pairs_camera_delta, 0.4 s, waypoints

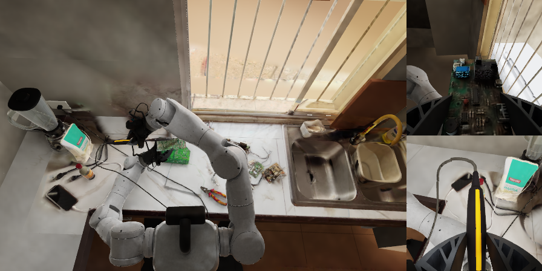R -323 25 1030, -72 46 51, -20 -85 48, 21. L -161 46 1153, 81 -44 -40, -15 -80 58, 65. Camera 1280, 2 -50 -87

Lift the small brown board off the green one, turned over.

R: position x=-1 y=-2 z=+1 rotation rx=-0.1 ry=+0.1 rz=+0.1 grip=-21 | L: position x=+2 y=-5 z=-12 rotation rx=+3.5 ry=-0.5 rz=+0.7 grip=-40
